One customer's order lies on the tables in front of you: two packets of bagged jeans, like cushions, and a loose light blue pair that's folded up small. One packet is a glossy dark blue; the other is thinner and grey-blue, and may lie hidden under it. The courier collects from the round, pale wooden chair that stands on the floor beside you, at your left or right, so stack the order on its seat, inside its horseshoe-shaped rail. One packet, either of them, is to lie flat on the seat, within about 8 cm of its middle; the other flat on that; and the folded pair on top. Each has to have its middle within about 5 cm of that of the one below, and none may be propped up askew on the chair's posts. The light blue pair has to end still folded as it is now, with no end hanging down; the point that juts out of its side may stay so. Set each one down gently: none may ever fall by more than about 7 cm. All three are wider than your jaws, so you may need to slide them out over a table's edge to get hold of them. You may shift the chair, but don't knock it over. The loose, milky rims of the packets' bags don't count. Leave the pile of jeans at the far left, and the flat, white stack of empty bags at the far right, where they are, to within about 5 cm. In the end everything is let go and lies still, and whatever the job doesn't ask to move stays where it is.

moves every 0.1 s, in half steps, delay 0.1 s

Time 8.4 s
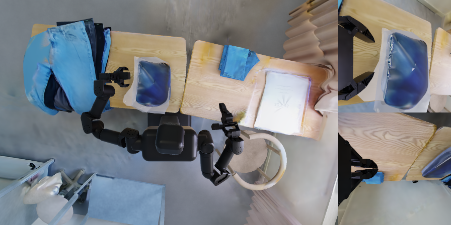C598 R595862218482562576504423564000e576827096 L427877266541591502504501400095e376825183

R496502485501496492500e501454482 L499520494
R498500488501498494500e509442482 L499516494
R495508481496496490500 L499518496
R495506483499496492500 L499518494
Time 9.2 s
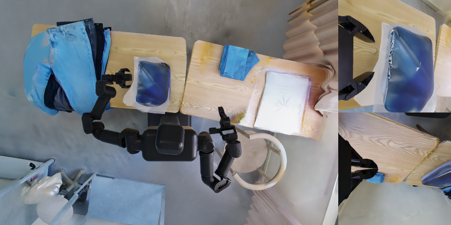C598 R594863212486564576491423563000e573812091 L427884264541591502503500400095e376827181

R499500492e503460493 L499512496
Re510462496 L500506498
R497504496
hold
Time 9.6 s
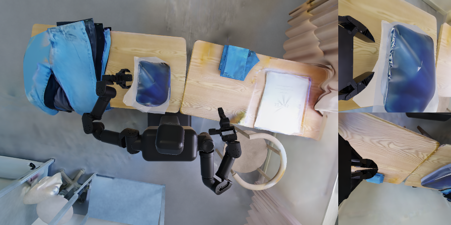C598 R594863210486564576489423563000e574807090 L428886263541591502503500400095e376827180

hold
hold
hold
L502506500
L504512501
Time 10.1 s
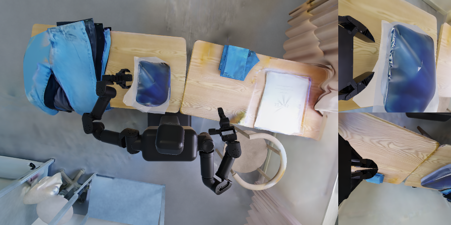C598 R593863210486564576489423563000e574807090 L428886263541591502503500400095e377827180

L504512499
L504510499
L504512501
L504512501
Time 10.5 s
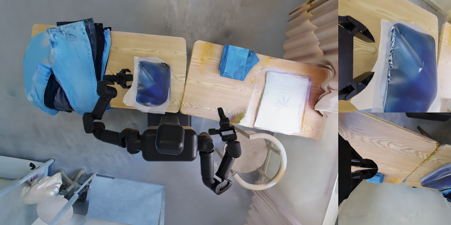C598 R593863210486564576489423563000e574807090 L428889264541591502503500400095e377828181

L504510499500500498500
L504510501
L506510499
L506510501
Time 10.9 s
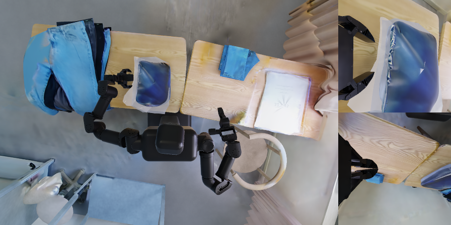C598 R593863211486564576489423563000e574807090 L429891264542591502503500400095e378830181

L504512501
L504510501
L504510501
L504512501
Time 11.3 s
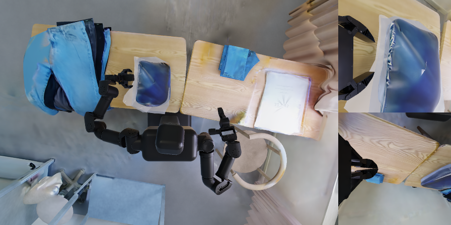C598 R593863211486564576489423563000e574807090 L430893264542591501503500400095e378831181

L504510501
L504510501
L504512501
L504510501500500498500
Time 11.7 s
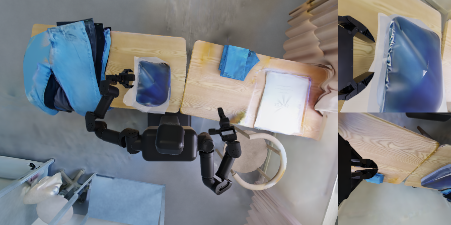C598 R593863211486564576489423563000e574807090 L431895264542591501503500400095e379832181

L502510500
L502512500
L502510498
L502510500
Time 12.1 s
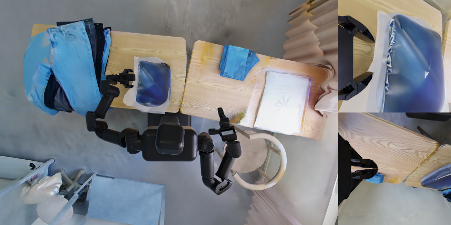C598 R593863211486564576489423563000e574807090 L432898264542591501504500400095e380833182

L500512500
L500508500
L500510500
L500512500
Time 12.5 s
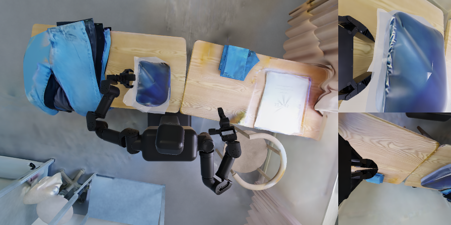C598 R593863211486564576489423563000e574807090 L432900264542591501504500400095e380834182

L500510498
L500510498
L500512500
L500510500
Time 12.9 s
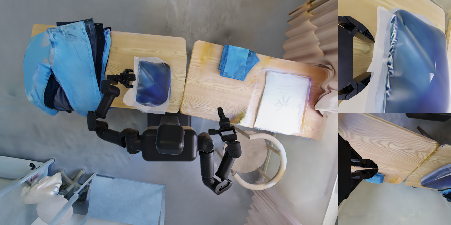C598 R593863211486564576489423563000e574807090 L432902264542591502504500400095e381835181

L500510500
L500512500
L500510498
L500510498
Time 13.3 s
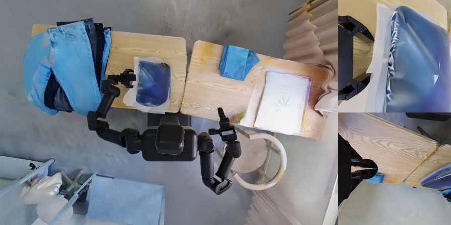C598 R593863211486564576489423563000e574807090 L432904264542591502504500400095e381836182

L500512500
L500500500
hold
L500500500
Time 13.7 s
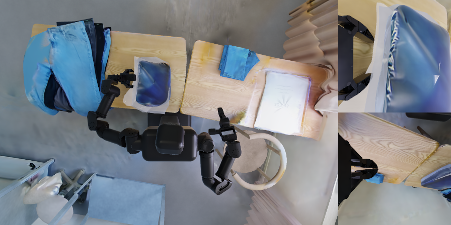C598 R593863211486564576489423563000e574807090 L432904264543590501503500400095e381836182

hold
L521492507500510498500
L541482514501518496500
L551480516501516496500
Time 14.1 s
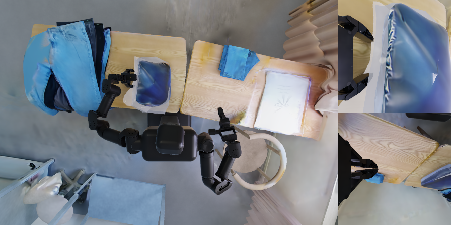C598 R593863211486564576489423563000e574807090 L433904264543590500501499400095e382836183

L551484512501514496500
L559488503501514494500
L558490497501512494500
L560490493499512494500
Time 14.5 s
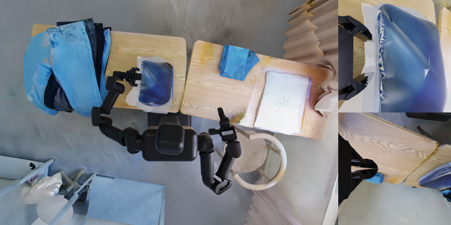C598 R593863211486564576489423563000e574807090 L445902266545589495489500401095e387840188

L561492490499512494500
L561494488499510494500
L560496484499510494500
L560496480499508494500
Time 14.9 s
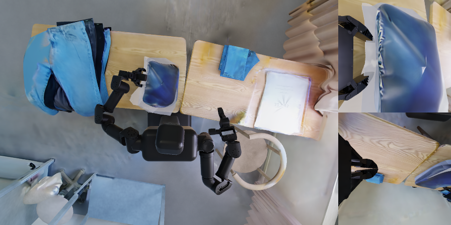C598 R593863211486564576489423563000e574807090 L456901264548587492483500402095e390843191

L559496477499506494500
L559498475499504494500
L558500473497502492500
L558500469497502492500
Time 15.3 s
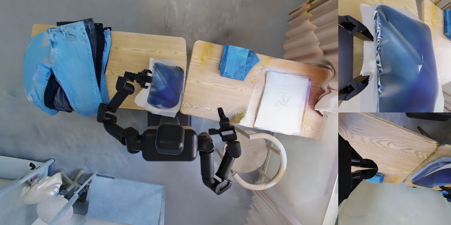C598 R593863211486564576489423563000e574807090 L467900261551586491480501402095e393846192

L558500469497502494500
L560502468497502494500
L560500468497502494500
L561500464497504492500
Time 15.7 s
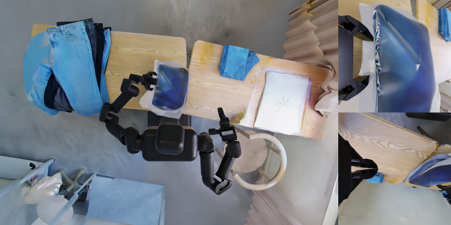C598 R593863211486564576489423563000e574807090 L476900257553584491482501402095e396849192

L572498458498506490500
L557502465497502494500
L556500469497502494500
L558500467497504494500e532526497
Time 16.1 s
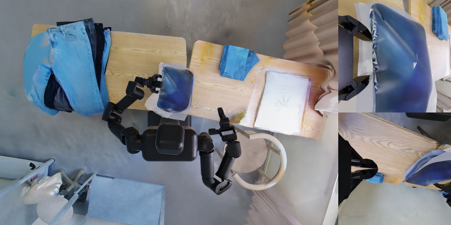C598 R593863211486564576489423563000e574807090 L487900253556582490481501402095e400852192

L558502467497504494500e532526495
L559500464495502495500
L556502467497502494500
L535502476
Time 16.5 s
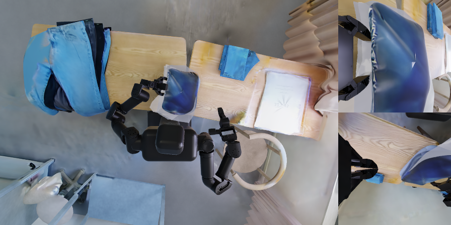C598 R593863211486564576489423563000e574807090 L499899247559580489480501402095e406857192

L529502477
L533502479498500498500
L539500476497502494500
L524502482
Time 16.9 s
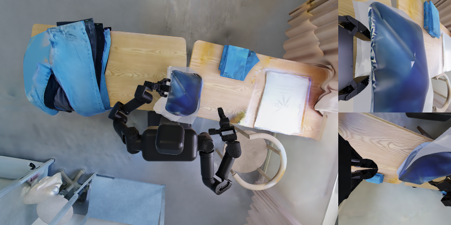C598 R593863211486564576489423563000e574807090 L506899245561579489481502402095e409859192

L518502485
L520500483
L520500483
L518500485
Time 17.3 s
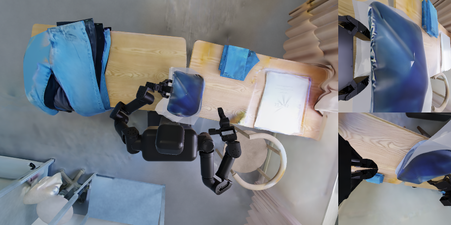C598 R593863211486564576489423563000e574807090 L509899243562578489481501402095e411860191

L518502485498502498500
L518502485
L518502485
L512502488498502498500
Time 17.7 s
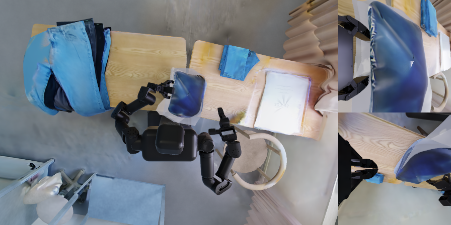C598 R593863211486564576489423563000e574807090 L512899242562577489480501402095e413861192

L506500489
L503502491
L503502491
L503502491
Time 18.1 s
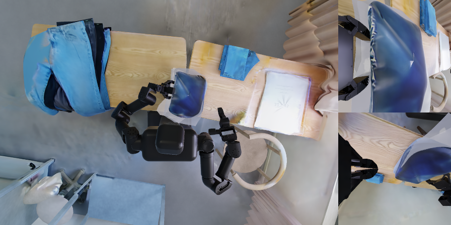C598 R593863211486564576489423563000e574807090 L513899241562577489480502402095e414861192

L503502491
L503502491
L503502491
L503502491
L524502484497506496500
L545500479495510495500
L554500473495512495500
L552502472495512497500
L550502470497510496500
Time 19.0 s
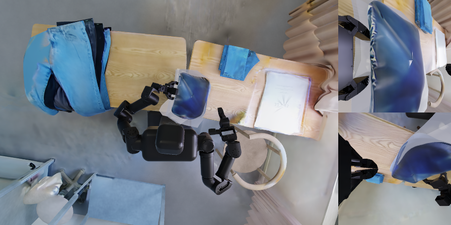C598 R593863211486564576489423563000e574807090 L520898239564575485476501403095e418862193

L550504470497508496500
L550504468497506496500
L550502468495504497500
L547502466495502497500
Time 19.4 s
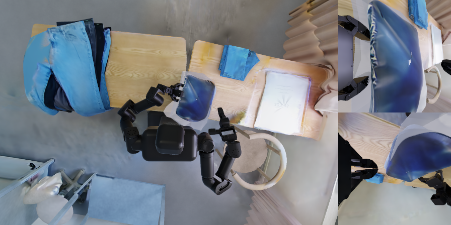C598 R593863211486564576489423563000e574807090 L531898234566573481471502404095e425864195

L547504466497502496500
L547504464
L547504462495502497500
L547504462
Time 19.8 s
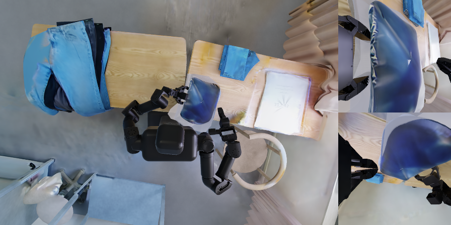C598 R593863211486564576489423563000e574807090 L541898229567571481471502404095e432866194

L547506464
L547506464e528498512
L547506462e527496514
L543506465
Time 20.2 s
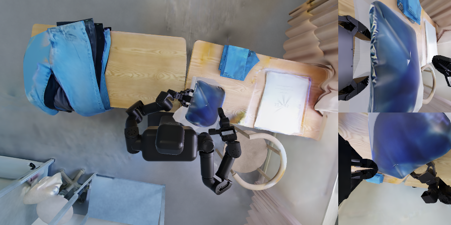C598 R593863211486564576489423563000e574807090 L551898223568570480471501404095e438867195

L545506465
L545506465
L545506465
L541506467
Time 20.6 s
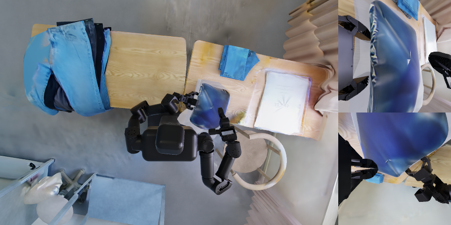C598 R593863211486564576489423563000e574807090 L559898218568570480471501404095e444867195

L536506470e524494510
L527506476e519492515
L512506486
L512504486
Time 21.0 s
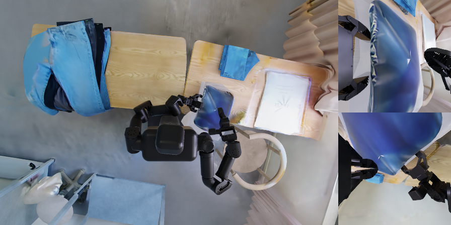C598 R593863211486564576489423563000e574807090 L567898214568570480471501404095e450866196

L514504486
L514504484
L512504486e508494511
L512504486e506492515
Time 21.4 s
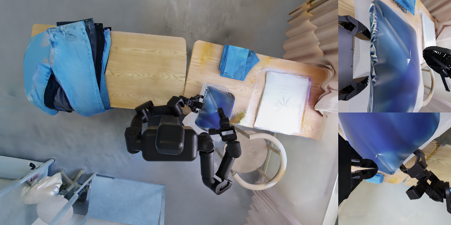C598 R593863211486564576489423563000e574807090 L570898212568570480471501404095e452866196

L510504488
L510504488
L506502489
L501502492
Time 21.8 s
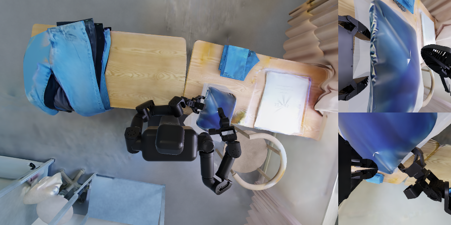C598 R593863211486564576489423563000e574807090 L572898211568570480471501404095e454865198

L499502494
L501502494
L501502494
L499502494
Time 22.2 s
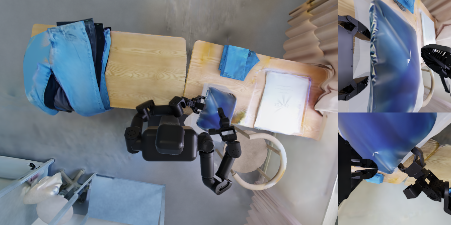C598 R593863211486564576489423563000e574808090 L572898211568570480471501404095e454865198

L499502494
L499502494
R503522495 L482482501
R507544493 L462464506
R507554493e519490503 L458452519
R505554493e527478504 L459450525
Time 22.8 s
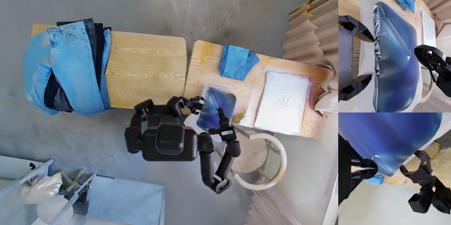C598 R594869210487564576488423563000e574809090 L567894210567571478469499405095e451864200

R502548489 L461456524
R501536494 L463462524504496497500
R497526478e508466499 L467470523502494498500
R492520461e501438494 L471476521502494498500e468492513
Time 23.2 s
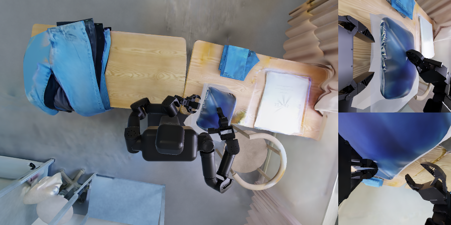C598 R595876209486563577488422562000e577808091 L560888213567571479470500405095e445863203

R487520443492500499500 L471480523501492496500e467492509
R486518437492500499500 L471482525503492495500
R486518435492500499500e479432497 L473484522501492496500
R486518437492500499500e490422502 L473486518499492496500
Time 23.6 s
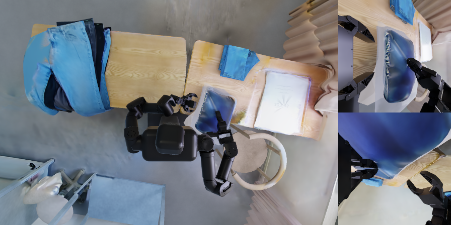C598 R592876202486561578488421560000e573797089 L553884216570569482475500403095e439862203

R484512440490500500500 L471486521500492498500
R487506441492500501500 L473486520502492498500
R491476457494502501540e486416514 L473484520501492496500
R500450474496504501540e492392526 L473486520501492496500
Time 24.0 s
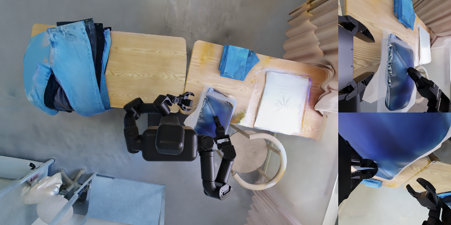C598 R590875192487563577489422562004e569783090 L548882219572568485479500402095e434863202

R493462467502504500540 L473486520501494496500
R490486451506508497540 L473486518500494498500
R487498443506512501540e496418537 L471486521500492498500
R485500442507512503540e499434535 L471484519501492496500
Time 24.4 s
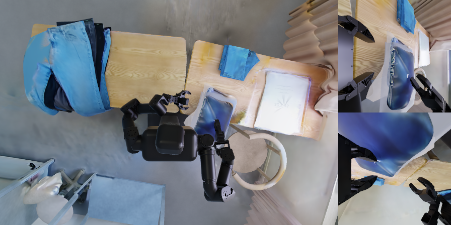C598 R589868185491560580491420559056e567765096 L542880222573567488484500401095e429863200

R487502441504512501531 L471486519501492496500
R489500441504514501519 L473486518501492496500e473494494
R491498443508514501508e497472517 L473486518501494496500e473494496
R489500441508514501500e502480514 L471484523502494498500
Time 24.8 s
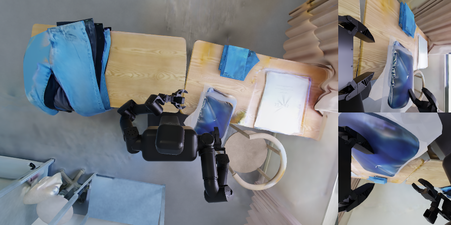C598 R586867174497554584496416554093e565756100 L536878225575565491488500401095e424863197

R487502441506512501500 L471484521502492498500
R489500443506512501500 L471484521502492498500
R491498443508514501500e503496504 L471486519501492496500
R489500443506514501500e513496504 L471486521501492496500
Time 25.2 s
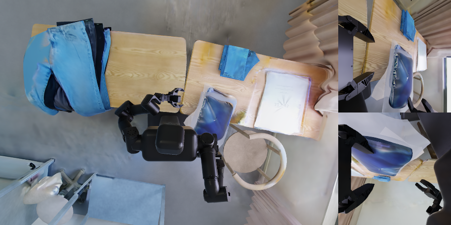C598 R584866163504548588500412548094e563754101 L531875228577564495493501400095e419862195

R485502442506512501500 L471486519500492498500
R487498443508512501500 L471486521502492498500
R491500443508512501500e515510496 L471486521501492496500
R489500445508512501500e530510495 L471486519501494496500
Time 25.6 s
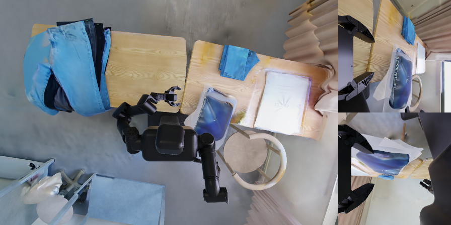C598 R581865151512542590504409542094e563755101 L525873232578563498498500400095e416862192

R486508452508510501500 L471486519502494498500
R489516457510510500500 L471486519502492498500
R495528470512506498500e526552474 L471484519502492498500
R497540480514504498500e542566473 L471486519502492498500
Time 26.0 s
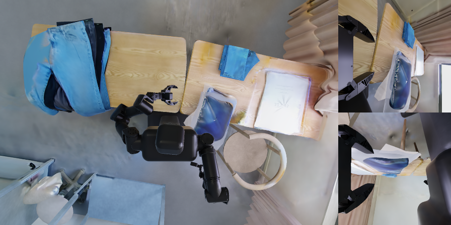C598 R579867142519535592506406535094e566761098 L519871234579561501502500400095e412862189

R494544491514502500500 L473486518502492498500
R495542495512500500500 L478488516500494498500
R500536498512500498500e530560485 L482490513502496498500
R500522498506500499500e538538496 L487494510
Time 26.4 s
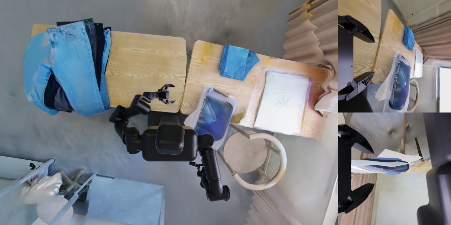C598 R579874140520526595505403525094e571773093 L515869237580560504506500400095e410862187

R494518499504500499500 L489494508
R497518496506500499500 L489492508500496498500
R500518500e518532497 L489492510
R500516500504500499500e522526499 L491494507
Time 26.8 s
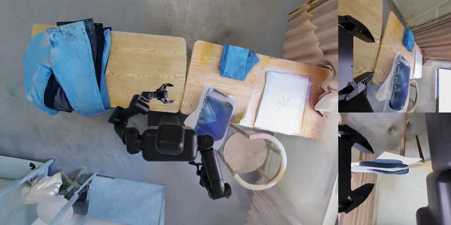C598 R579878140520521596504402521094e575781092 L513869238580560505507500400095e409861185

R498514498506500499500 L491494507
R498514498 L491494507502498500500
R500516498504500499500 L491494509
R500510498 L493494507
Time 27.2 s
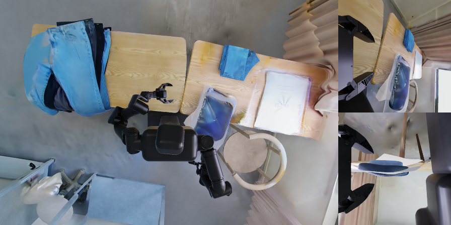C598 R579881140520518596503402518094e577785091 L511868239580559506508499400095e408861185

R500506500 L497494507
Re509504503 L499496504
Re509502503 L499496504
L499496504
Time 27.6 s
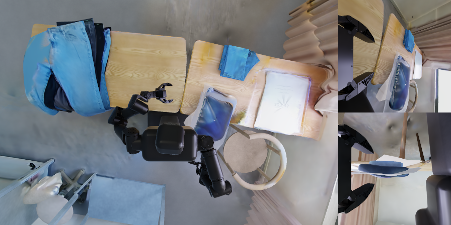C598 R579882140520517596503402517094e578787091 L511868239580559506508500400095e408861185

L499496504
L499496504
L498498502
hold
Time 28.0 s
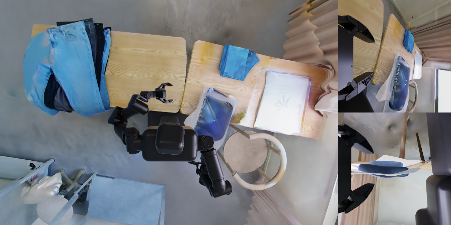C598 R579882140520517596503402517094e578787091 L511868239580559506508500400095e408861185

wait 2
R503500522
R509500543502500500500
R510498553
R511500555504500499500
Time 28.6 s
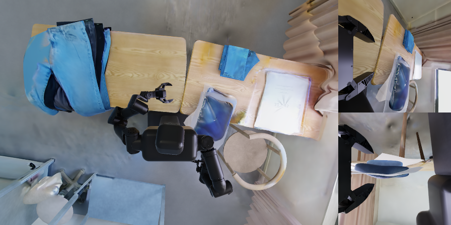C598 R579882145520517596504401517094e579787091 L511868239580559507508500400095e408861185

R511498555
R511498555504500499500
R510498549504500499460e523512506
R509498543504500497460e523512506
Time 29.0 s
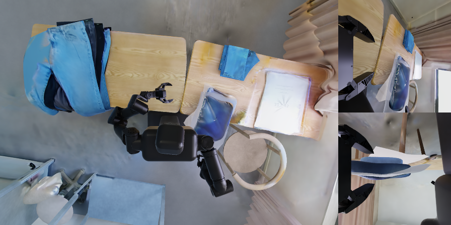C598 R582882156520515597503401515092e581789092 L511868239580559507508500400095e408861185

R502500524502500500460
R499500508500500502460
R498498502500500500460
R498498502502500500460
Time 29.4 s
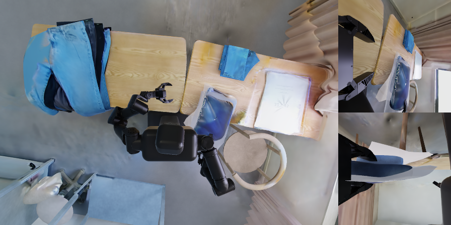C598 R582883160520514597503401514051e583790092 L511868239580559507508500400095e408861185

R500498502502500500460
R500498502500500500460
R500498500500500500460
hold
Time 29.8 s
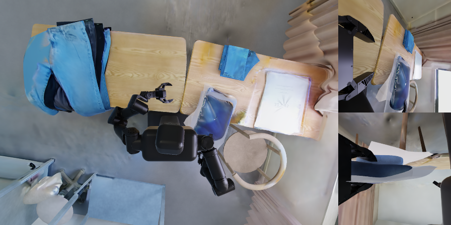C598 R582882160520514597503401514050e583790092 L511868239580559507508500400095e408861185

R500480500
R500462498
R503462479
R505466467
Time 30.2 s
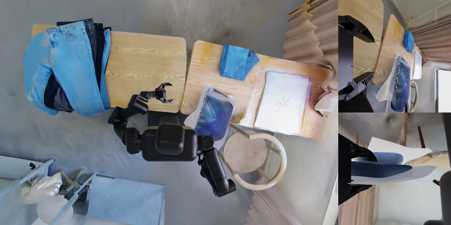C598 R582878159521515597503401514049e583786093 L511868239580559507508500400095e408861185

R506472459
R507474452
R507478456
R504482463
